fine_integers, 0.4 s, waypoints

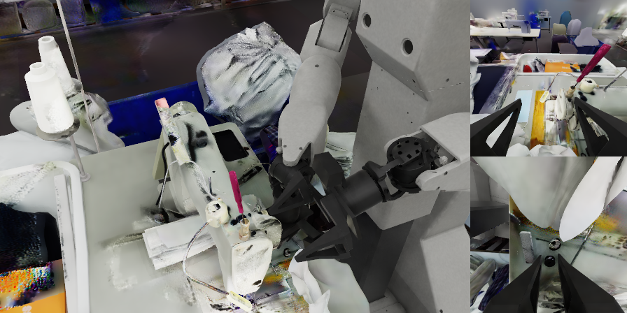R 352 69 14, 1 -1 -100, 96 27 1, 27. L 439 233 270, 93 -3 -37, -3 -100 3, 89. Camera 666 594 781, -27 -71 -65, -93 37 0
35152,6880,1425,18899,24906,45,2698,43908,23289,26981,25736,-77,17350,8940

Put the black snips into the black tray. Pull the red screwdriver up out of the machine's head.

34917,6659,3819,19027,24877,29,2604,43907,23286,26980,25736,-74,17349,8643
